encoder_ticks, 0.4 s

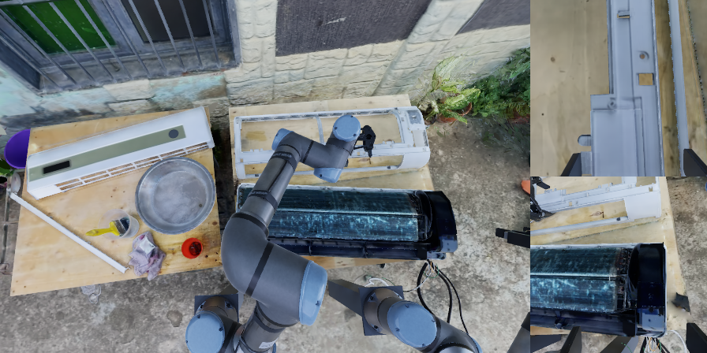R joints -123 -61 -106 -94 111 -28, 244 -504 411, 33 22 -92, -1 -97 -23, 87. L joints -117 -126 -81 -50 83 61, 593 -192 110, 14 -21 -97, -99 -1 -14, 87. Camera 214 119 1143, 27 -1 -96, -5 -100 0
653,1356,846,978,3311,1725,87,711,619,1127,1474,2993,2746,87

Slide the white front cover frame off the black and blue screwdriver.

653,1356,846,978,3311,1725,87,723,699,1147,1377,2990,2756,87
